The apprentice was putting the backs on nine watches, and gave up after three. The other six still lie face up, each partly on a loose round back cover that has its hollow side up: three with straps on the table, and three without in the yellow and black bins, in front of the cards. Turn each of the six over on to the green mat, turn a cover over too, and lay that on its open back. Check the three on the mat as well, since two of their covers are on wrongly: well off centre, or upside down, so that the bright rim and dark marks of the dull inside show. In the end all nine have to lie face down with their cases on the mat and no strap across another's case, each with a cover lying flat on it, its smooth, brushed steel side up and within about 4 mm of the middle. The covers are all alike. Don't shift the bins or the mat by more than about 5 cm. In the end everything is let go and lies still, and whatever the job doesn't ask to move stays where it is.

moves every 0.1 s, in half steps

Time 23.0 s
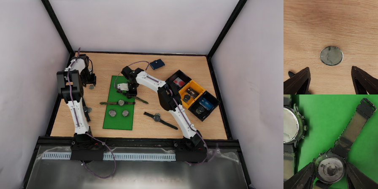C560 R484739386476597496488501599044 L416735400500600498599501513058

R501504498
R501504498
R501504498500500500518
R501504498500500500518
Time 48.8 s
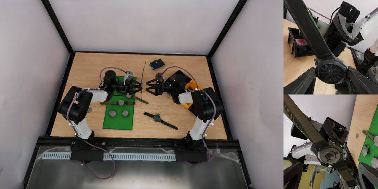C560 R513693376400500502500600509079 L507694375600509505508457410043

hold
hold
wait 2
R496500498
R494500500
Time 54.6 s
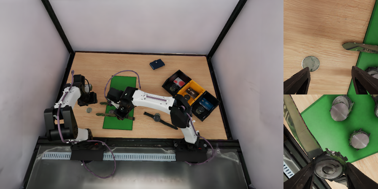C560 R476718337482598496552513584044 L425728362510598516598487517058

R554578479514456445490 L430562449451496529500
R552574494506476466490 L457544462468500519500
R540568502502486479490 L473530471479502513500
R532562501500492485490 L484520476486502507500
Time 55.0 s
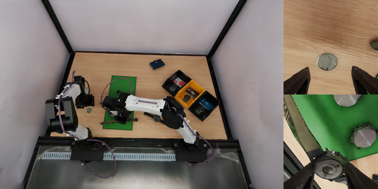C560 R479727335497600499541502591044 L420733359502600504598498519058

R524554499500496489490 L490516478487502505500
R520538500499496491490 L493516475486502503500
R518524499499498493490 L494516474484502502500
R520518500499498493490 L494516474484502502500
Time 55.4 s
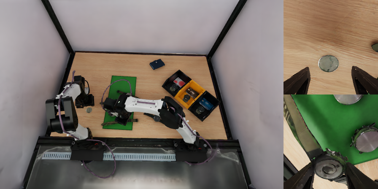C560 R480731335498600500541501591044 L419733360501600504598499519058

R520518498497498492490 L494516474484502502500
R522518499497498492490 L496512474487502501500
R523518497498498490490 L499506478489502500500
R521516496498498490490 L501502481492502499500
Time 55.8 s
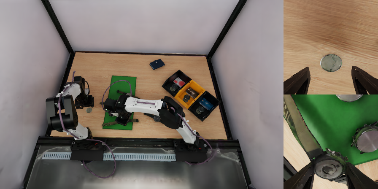C560 R481732335499600500540501592044 L418735358500600501598500518058

R514510497498498495490 L502502486
R512506498 L502502490
R509504499 L500502494
R504498502
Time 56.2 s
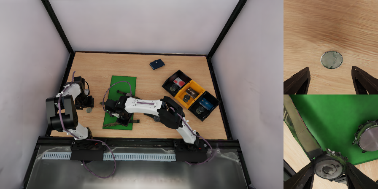C560 R482734335501600499539501592044 L418735357500600499598500518058

R501496503
R501496503
R500496500
R500496500
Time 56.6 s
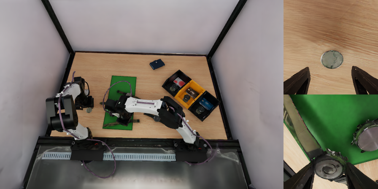C560 R482734335501600499539501592044 L418735357500600498598500518058

R501496498
R498496499
R498496499
R498496499
R498496499
R498496499
R498496499
R498496499
R498496499
R498496499
R498500499 L502504501
R498504499 L502506501
R498514499 L504514500
R498524499 L506520500
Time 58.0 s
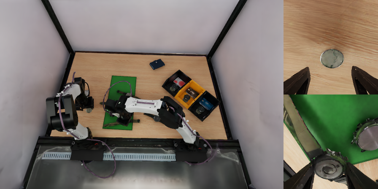C560 R483734335502600499539501592044 L419736355500600496598500518058

R498534499 L507524505
R498538499 L504524510506498502500
R496536500 L502522516507498503500
R496534500 L503518519510498502500
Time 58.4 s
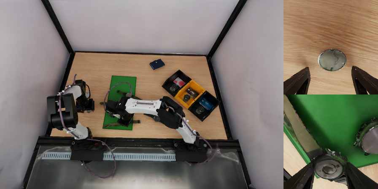C560 R483737335501600499539501592044 L419740353501600494598500518058

R496530500 L502514520510500502500
R498528499 L502510520508500501500
R498526499 L502506520508500501500
R498524499 L502506520508500501500
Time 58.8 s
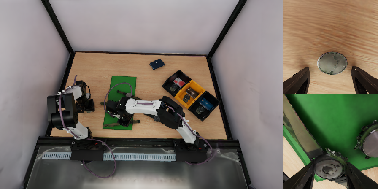C560 R483738335500600499539501592044 L419741354501600495598500518058

R500522500 L502506520508500501500
R501522498 L502506520508500501500
R501522498 L502506520508500501500
R501522498 L502506520508500501500
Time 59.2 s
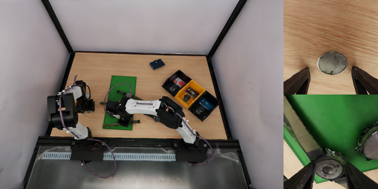C560 R482739335500600499539501592044 L419741354501600495598500518058

R501516498 L502506520507500503500
R501508498 L502506520507500503500
L502506520508500501500
L502506520508500501500
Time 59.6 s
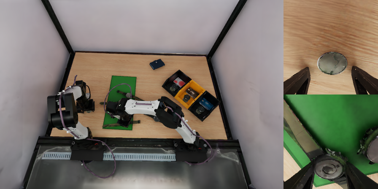C560 R483740335501600499539501592044 L419741354501600495598500518058

R500502500500500500518 L503506519508500501500
R500502500500500500518 L502506520508500501500
R500500500500500500515 L502506520508500501500
L502506520508500501500
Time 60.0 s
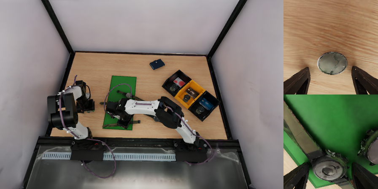C560 R482741335501600499539501592060 L419741354501600495598500518058

L502506520508500501500
L502506520508500501500
R501496498 L501502518508500501500
R501494498 L503500514507500503500
R501488498 L501490513507500503500
R502482501 L501480513508500501500
R502470501 L502470516508500501500
R500458500 L502460520508500501500
R496444500 L500456526508500501500
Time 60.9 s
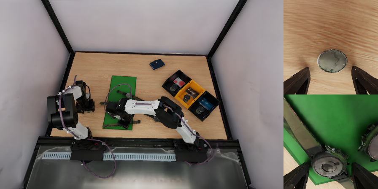C560 R484740335503600498539500592060 L419740353501600494598500518058

R490432502 L499456532510500502500
R492434503 L500464530510500502500
R495438502 L501472522510500502500
R497448501 L502476520510500502500
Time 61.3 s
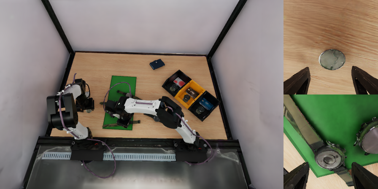C560 R483737335504600498539500592060 L419738354501600494598500518058

R493452501502500505500 L501476522510500502500
R490454502503500508500 L501476522510500502500
R488456504503500508500 L501478522510500502500
R490460504503500508500 L502484516508500501500
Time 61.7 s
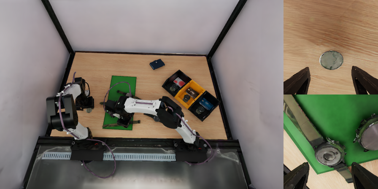C560 R484736334505600498539500592060 L419736356500600498598500518058

R490460504503502508500 L503492508
R490462504503500508500
R492470503503500508500
R495482502
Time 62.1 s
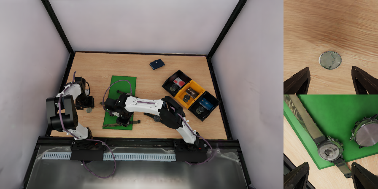C560 R483731335502600499539501592060 L419735357500600499598500519058

R497496501
R500506500
R502510501
R502508501
R502510501
R500508500
R500508500
R500508500
R502508501
R502508501
R500508500
R501508498
R503508499
R503508499
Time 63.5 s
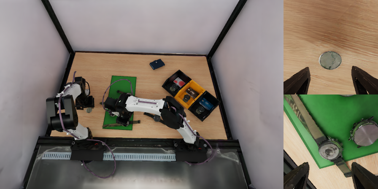C560 R482730335500600499539501592060 L419735357500600499598500519058

R504508500
R504508500
R504508500
R503506499
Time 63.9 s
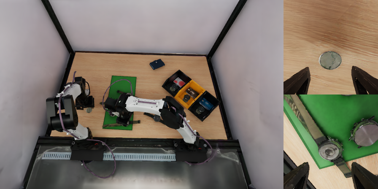C560 R482730335500600499539501592060 L419735357500600499598500519058

R503504499 L498504499
L498508499
L498514499
L499522497
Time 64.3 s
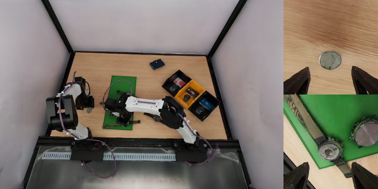C560 R483731335501600499539501592060 L419735357500600498598500519058

L499530497
L499534497
L500536496
L500536494
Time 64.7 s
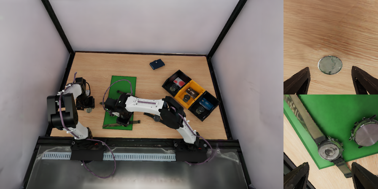C560 R483731335501600499539501592060 L419738357500600498598500519058

L500530494
L500528494
L501524492
L501522492
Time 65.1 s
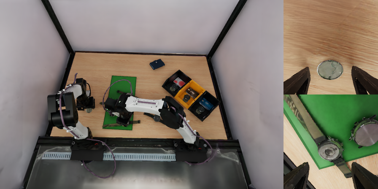C560 R483731335501600499539501592060 L419740358500600499598500519058

L500518489
L500516489
L501516487
L501516487
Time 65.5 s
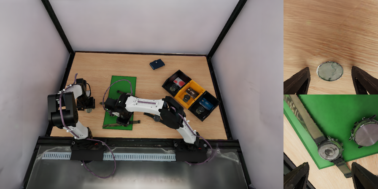C560 R483731335501600499539500592060 L419741358500600499598500519058

L500514489
L500508496
L499506497
L499506497
L499506497500500500474
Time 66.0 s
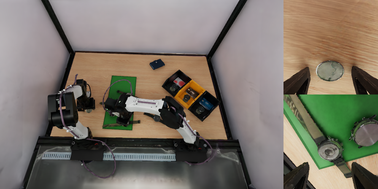C560 R483731335501600499539500592060 L419741357500600499598500519054

L499506497500500500474
L500506496500500500483
L500506496498500499495
L500506496498500499495
L500506496498500499495
R504494506497504507500 L500502496498500499505
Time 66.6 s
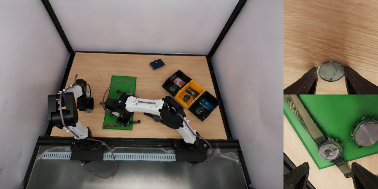C560 R483731335501600499539500592060 L419741357500600499598500519038

R508490512496506516500 L500496496
R520474526490512539500 L500482496
R523446542488516564500 L502466496
R522414561490518596500 L520446500509496493500
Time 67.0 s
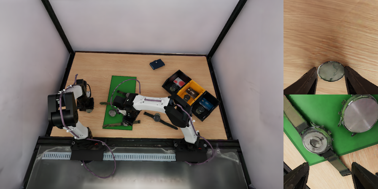C560 R492733338492600494547509588060 L419741357500600498598500519038

R508394575497516616500 L536426508521492487500
R498394577508506625516 L576408525543486470500
R492396577516498626516 L611406531554482453500
R492394577532486624510 L641412531558480433500
